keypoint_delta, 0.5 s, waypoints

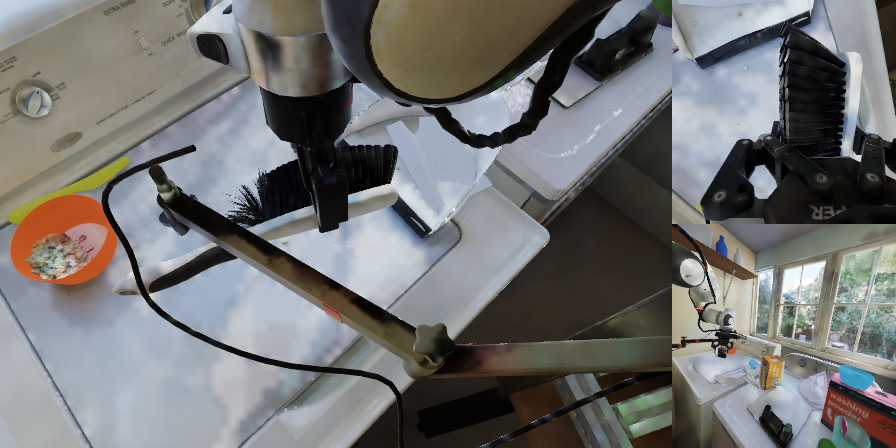R -17 408 241, 4 99 -14, 29 -15 -95, 72. Camera 533, 0 89 46, 100 0 0

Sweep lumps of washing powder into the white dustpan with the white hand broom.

R514539467512494462498506541
